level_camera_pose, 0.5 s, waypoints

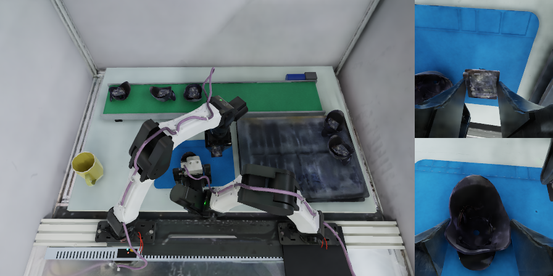R -76 917 403, -13 24 96, 99 -1 14, 75. L 15 881 470, -10 97 21, 99 8 8, 39. Camera 950, -2 86 50, 100 2 0
R481729351487524596599499514075 L504720367490597521599508508039

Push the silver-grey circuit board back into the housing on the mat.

R482730351487525596599497514062 L484716357491599504599509505028
